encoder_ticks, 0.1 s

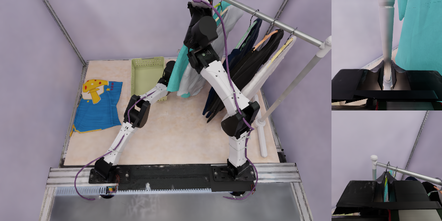R joints 32 115 131 19 48 -35, 512 -156 544, 87 -34 36, -41 -90 13, 6. L joints -34 161 136 34 10 -1, 614 -149 146, 71 -69 15, -70 -72 0, 20. Camera -145 0 937, 47 2 -88, -2 -100 -3
2412,3358,3539,2259,2597,1645,6,1657,3880,3593,2432,2160,2031,20

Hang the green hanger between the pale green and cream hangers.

2417,3341,3534,2274,2596,1630,0,1657,3880,3593,2432,2160,2031,0
